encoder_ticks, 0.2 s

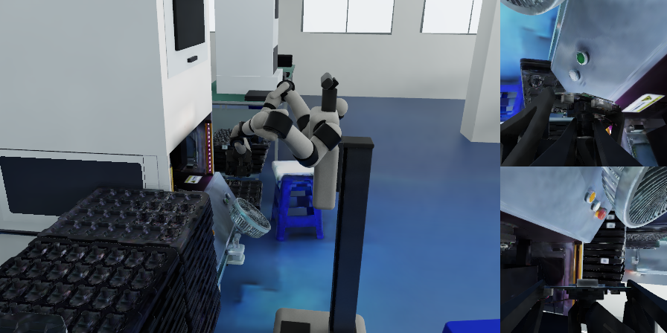R joints 43 149 58 -139 -81 14 6, 376 22 92, 28 82 -50, -95 30 -4, 69. L joints 43 145 85 -135 -67 -40 2, 374 21 108, 28 -39 -88, 93 35 14, 13. Camera 66 1790 782, 13 -93 -34, -99 -13 0
2542,3744,2708,461,1121,2203,2121,69,2540,3696,3019,508,1290,1589,2073,13

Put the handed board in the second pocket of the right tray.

2542,3744,2708,461,1121,2204,2121,52,2540,3696,3019,508,1290,1589,2073,25
